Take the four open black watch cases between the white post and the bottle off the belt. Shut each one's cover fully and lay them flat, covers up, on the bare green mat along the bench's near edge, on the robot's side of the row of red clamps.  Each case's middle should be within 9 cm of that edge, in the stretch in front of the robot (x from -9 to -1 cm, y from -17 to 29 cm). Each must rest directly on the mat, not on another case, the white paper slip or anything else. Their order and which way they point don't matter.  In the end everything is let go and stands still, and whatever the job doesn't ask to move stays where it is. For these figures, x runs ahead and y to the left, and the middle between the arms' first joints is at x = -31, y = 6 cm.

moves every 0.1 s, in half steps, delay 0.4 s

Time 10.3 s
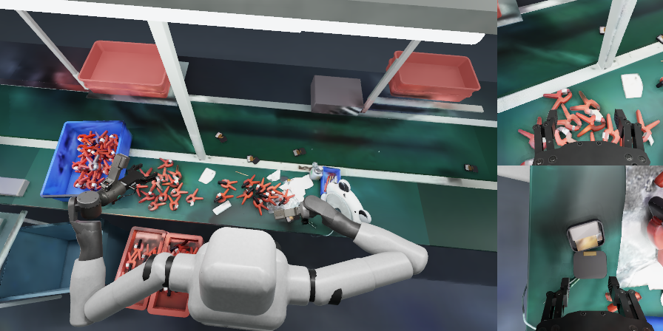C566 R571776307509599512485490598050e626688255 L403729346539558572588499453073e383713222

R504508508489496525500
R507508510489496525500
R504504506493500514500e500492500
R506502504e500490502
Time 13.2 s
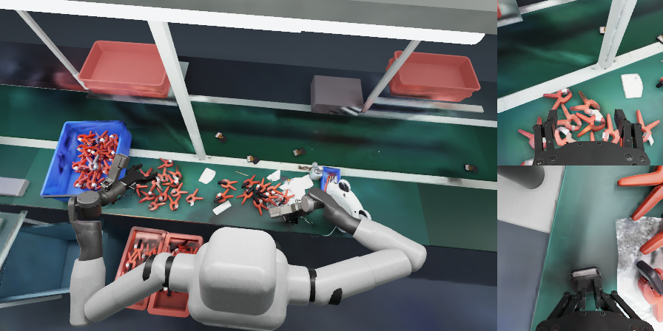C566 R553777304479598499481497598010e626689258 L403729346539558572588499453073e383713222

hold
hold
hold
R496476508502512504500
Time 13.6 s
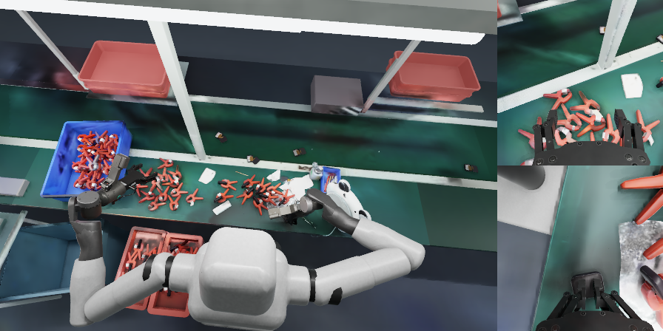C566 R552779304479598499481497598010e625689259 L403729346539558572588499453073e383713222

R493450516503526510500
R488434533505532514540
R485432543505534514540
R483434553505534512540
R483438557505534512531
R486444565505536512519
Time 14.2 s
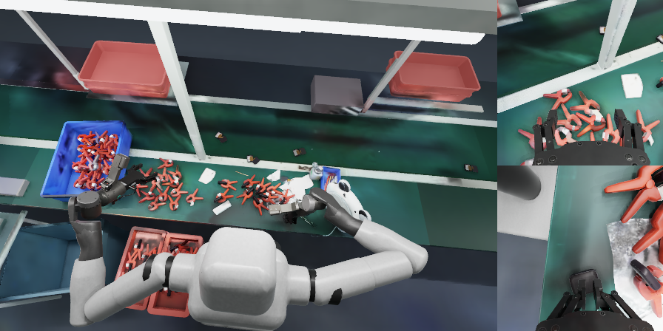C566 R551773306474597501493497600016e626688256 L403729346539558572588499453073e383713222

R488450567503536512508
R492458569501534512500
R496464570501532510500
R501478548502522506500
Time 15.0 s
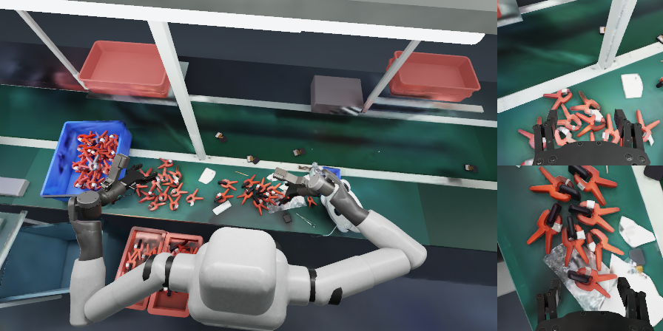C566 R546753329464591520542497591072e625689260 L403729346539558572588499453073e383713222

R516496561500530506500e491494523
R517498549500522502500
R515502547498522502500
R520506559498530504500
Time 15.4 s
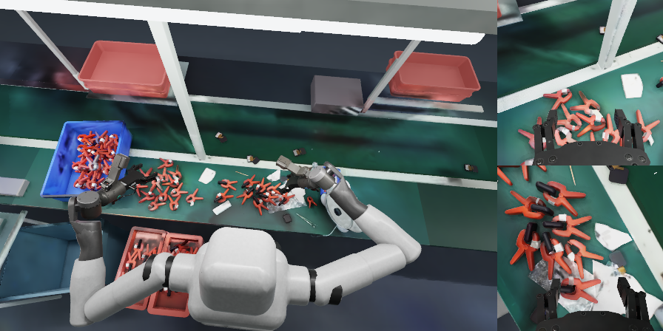C566 R547751339464590526558499582072e623691264 L403729346539558572588499453073e383713222

R517504545500522504500e493492516
R519508543500522502500e493486516
R529514556500530500500
R521512543500522502500
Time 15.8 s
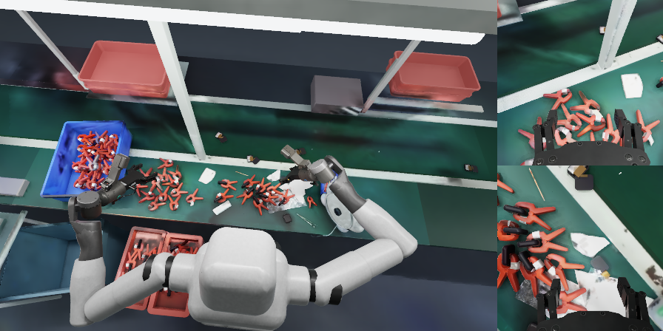C566 R550751350468589532572501569072e622691268 L403729346539558572588499453073e383713222

R519514541500524502500
R525516555500532502500e486492527
R518512539500522500500e489484521
R527514540500522498500
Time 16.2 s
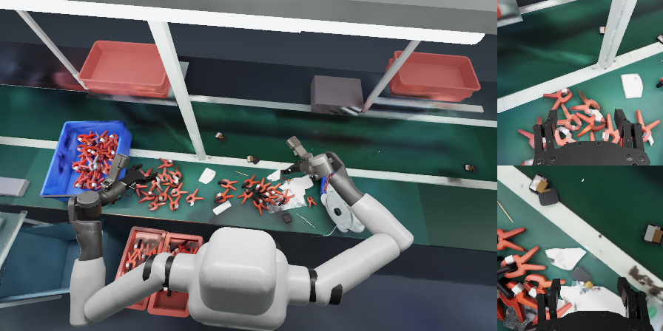C566 R555754360473589537584503555072e620691272 L403729346539558572588499453073e383713222

R529520552500530500500
R522518539500522500500
R520520535500522498500
R529526548500532498500
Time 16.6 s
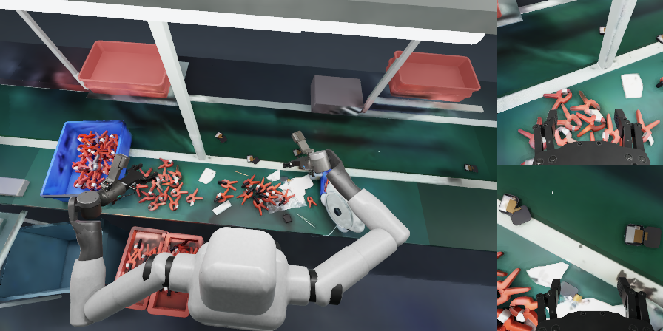C566 R559757369479589542592503539072e617691276 L403729346539558572588499453073e383713222

R520520535500522500500e483498521
R520520531502520500500e485498519
R522518539502524498500
R520520535500522498500
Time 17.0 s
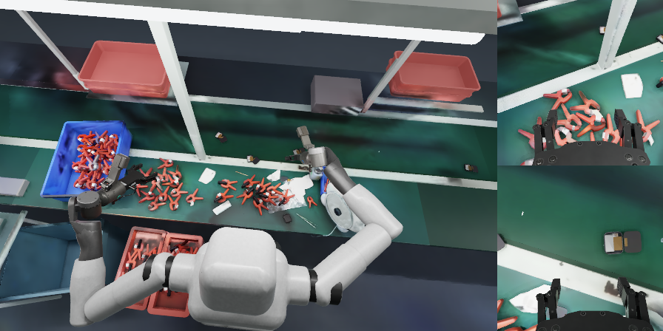C566 R564760378489588545598502520072e614692281 L403729346539558572588499453073e383713222

R511512519500512500500
R509510515502510500500
R509510519502512500500
R505512518500510500500
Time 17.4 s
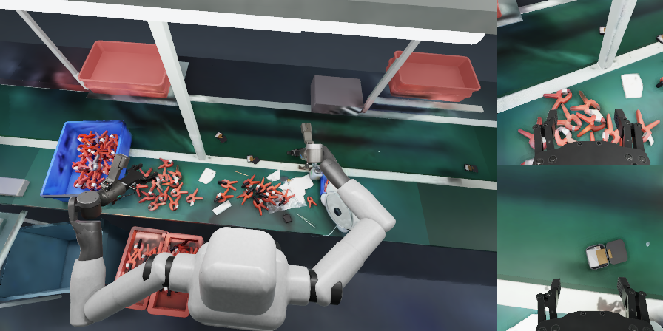C566 R569765386497588547600501503072e610693285 L403729346539558572588499453073e383713222

R507508516500510500500
R505508514500508500500
R505506512502508500500
R505506512502508500500
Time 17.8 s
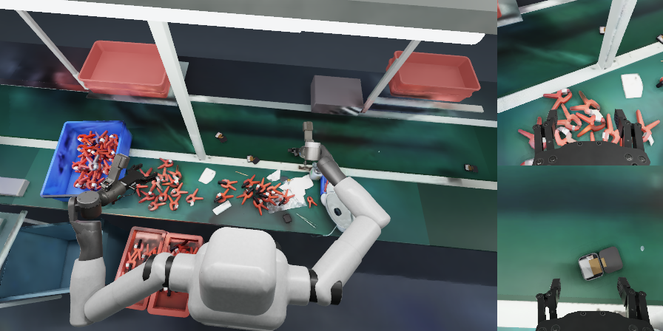C566 R571767390502588548600501495072e607694288 L403729346539558572588499453073e383713222

R503506512500506500500
R501502510
R500500506
hold
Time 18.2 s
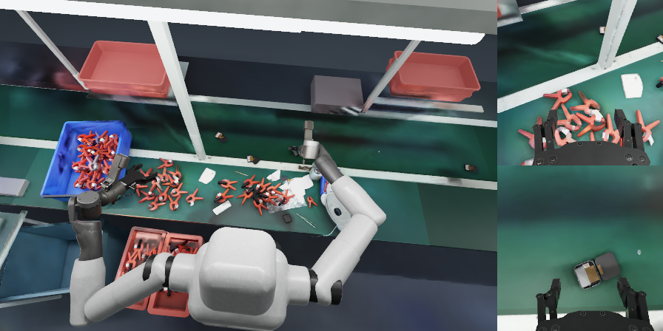C566 R573769392506587548599500489072e605696290 L403729346539558572588499453073e383713222

hold
hold
R492508529500502500500
R487518555
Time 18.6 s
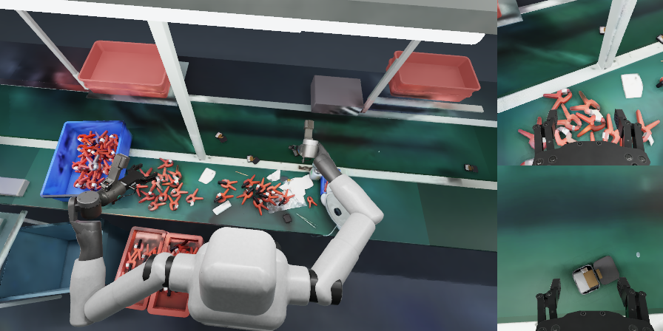C566 R573770394507587548599500487072e603696292 L403729346539558572588499453073e383713222

R489518555
R499528542
R500536536
R499540518
R504536504
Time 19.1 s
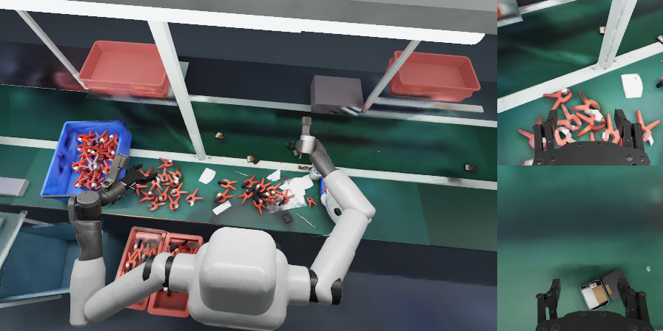C566 R571772401506587548599500487072e597697296 L403729346539558572588499453073e383713222

R513522479
R518508459
R513502457502502500500
R504500464504500502500
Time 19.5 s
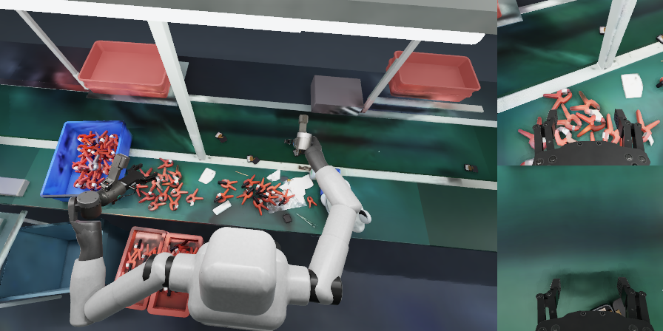C566 R570778407507587548599500486072e589699300 L403729346539558572588499453073e383713222

R492500466510498501500
R494500470516500497500
R486502469522500497500
R480502471528498496500
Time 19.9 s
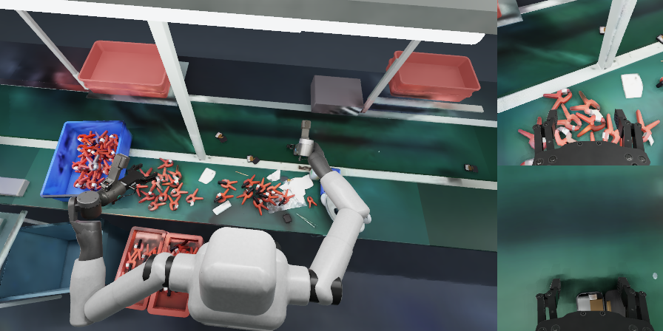C566 R573780400508587549599499485072e596701295 L403729346539558572588499453073e383713222

R487506477516498497500
R485508479e507514488
R487500487e504512492
R487500487
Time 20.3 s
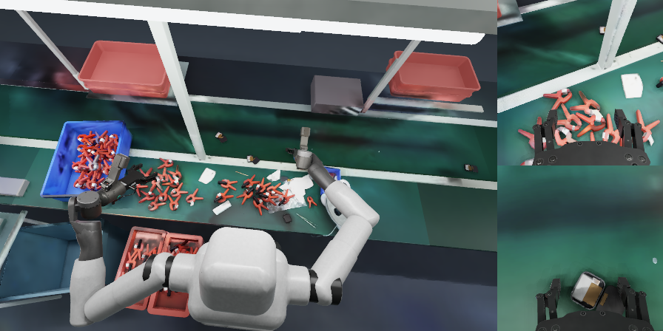C566 R571779395510578562599500485072e604702289 L403729346539558572588499453073e383713222

R494500492
R494500496
R490500497
R486498495
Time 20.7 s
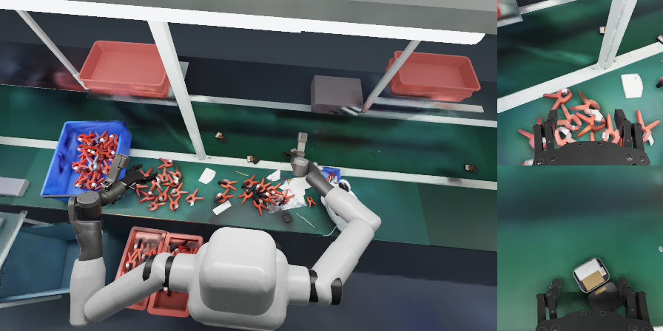C566 R568780392510576565599500485072e606705286 L403729346539558572588499453073e383713222

R482498493
R488498497
R494500498
hold
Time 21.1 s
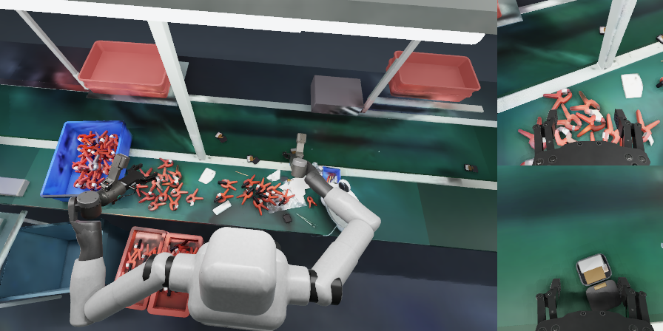C566 R567780391510576565599499485072e606705286 L403729346539558572588499453073e383713222

hold
hold
hold
hold
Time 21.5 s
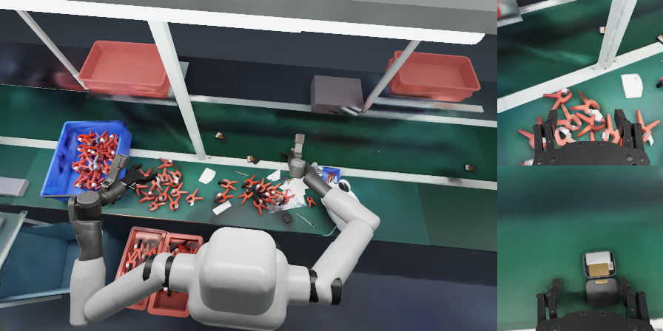C566 R565780390510576565599499485072e606706286 L403729346539558572588499453073e383713222

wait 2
R513500491500500500491
R527500482500500500491
R523500487500500500460
R508500496500500500464
R500502500500500500476
R500502500500500500491
R502502500500500500491
R502502500500500500491
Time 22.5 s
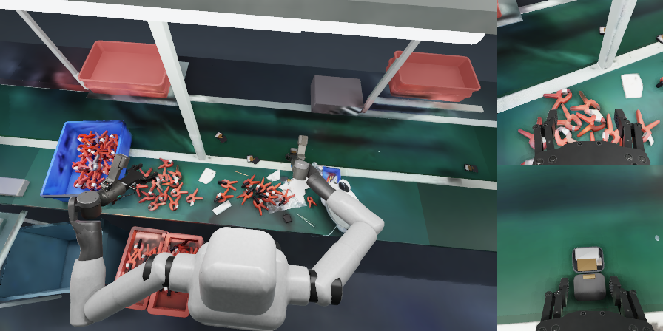C566 R568779388510576565599500485045e608705284 L403729346539558572588499453073e383713222

R502488500
R500474500
R500444492
R499424484
R499448490
R498480500
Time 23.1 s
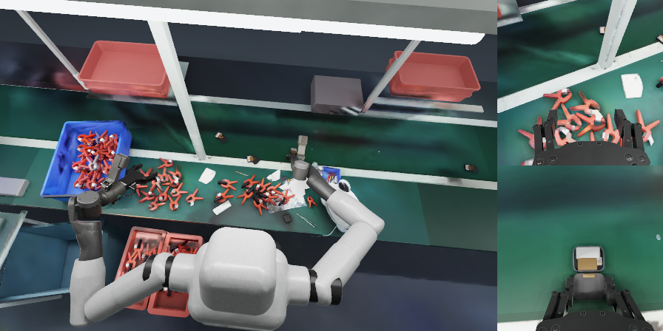C566 R568779388509576564599500485038e609704283 L403729346539558572588499453073e383713222

hold
hold
hold
R493490480492486496490
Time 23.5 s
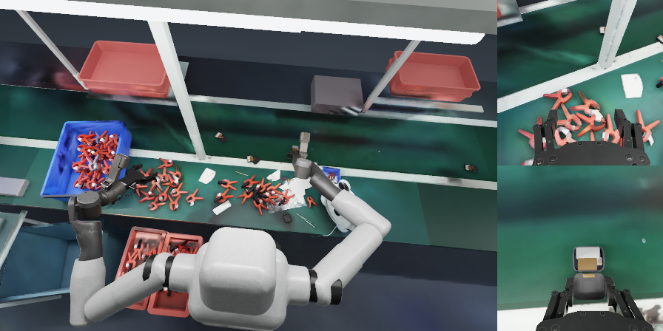C566 R567769386509576565599500485038e611701281 L403729346539558572588499453073e383713222

R485482459486470493490
R481476455485466491490
R479480455485466491490
R475480453485466491490
R479478453485466491490
R475480453483466491490
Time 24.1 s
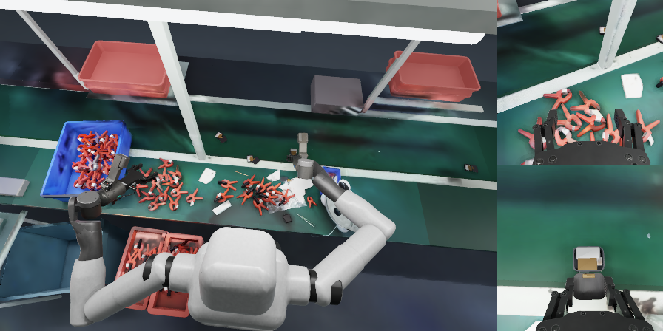C566 R565767380503580560600496499038e613698280 L403729346539558572588499453073e383713222

R475480453483468491490
R473480450485466491490
R471480448485466491490
R471480444483466491490
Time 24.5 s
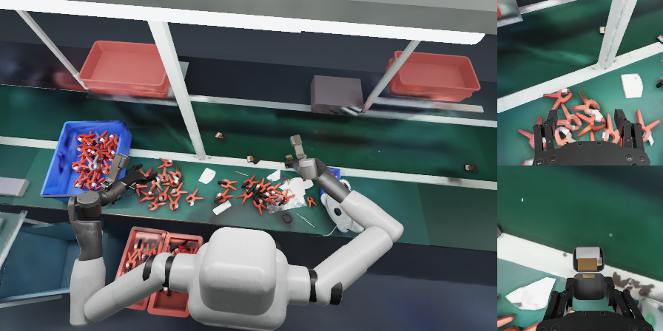C566 R560764369495587549596491526038e616693278 L403729346539558572588499453073e383713222

R468480442485466491490e495458510
R466480440485468491490e493452510
R470480438485468489490
R477486457492478493490
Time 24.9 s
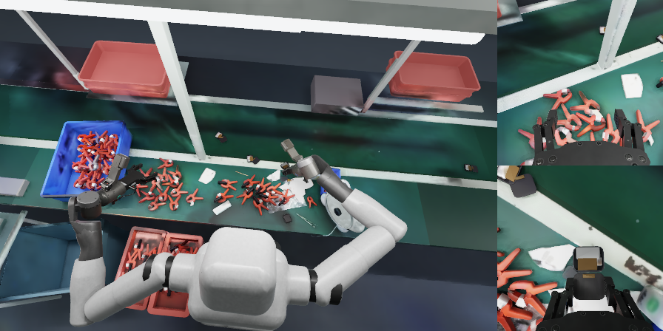C566 R555760358490593535586490550038e616688278 L403729346539558572588499453073e383713222

R479488457494482492490
R475488443490478493490
R468486436488476493490
R474486437492482493490
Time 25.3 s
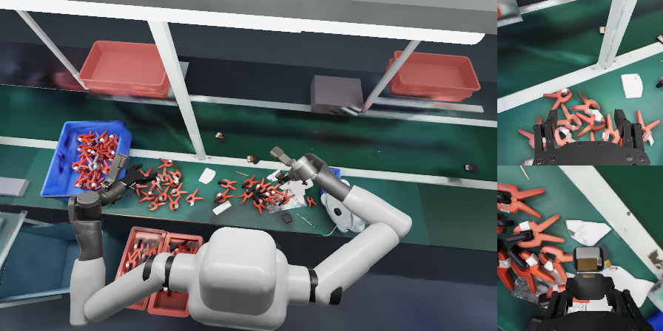C566 R548756346489597523573492568038e614679280 L403729346539558572588499453073e383713222

R474490433492484494490
R474492433492484494490e482450501
R481494455494488496490e482452501
R487498455496492496490
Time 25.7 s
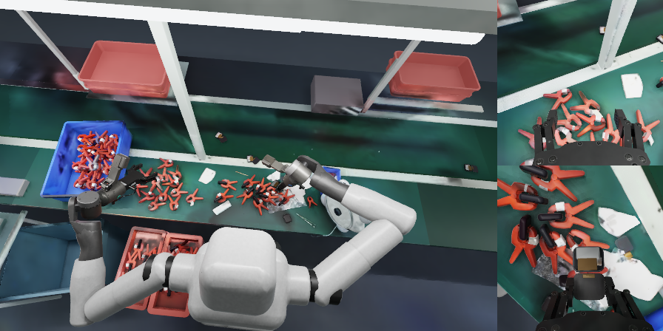C566 R542754334491599514562495578038e612669282 L403729346539558572588499453073e383713222

R486502441496494496490
R482504427496492496490
R487502453498494498490e480452493
R501518456e485460491
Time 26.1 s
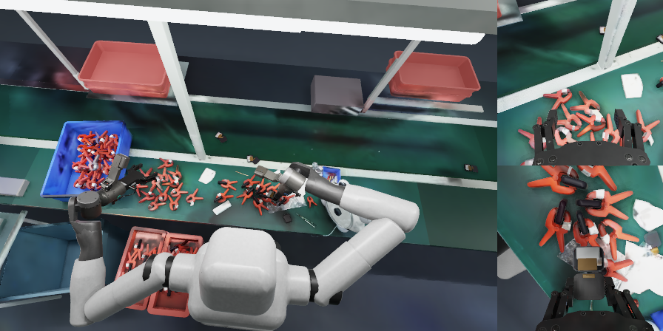C566 R538752322492599508555498584038e608661282 L403729346539558572588499453073e383713222

R515532451500498498490
R516542435494498498490
R508526461
R517534475
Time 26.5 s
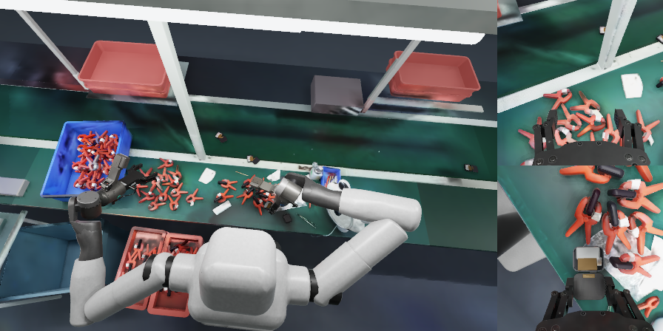C566 R534753311493600505551499586038e606655281 L403729346539558572588499453073e383713222

R525552482500502500490e518530497
R523546477
R517538483496502500490
R513542491
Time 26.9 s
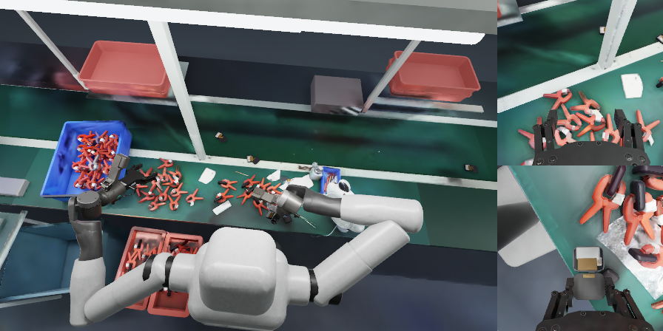C566 R537760302494600504550500586038e607655280 L403729346539558572588499453073e383713222

R517538485489504487490
R521530483482502473490e449506559
R514522495482498469490e424498571
R504518500480500469490
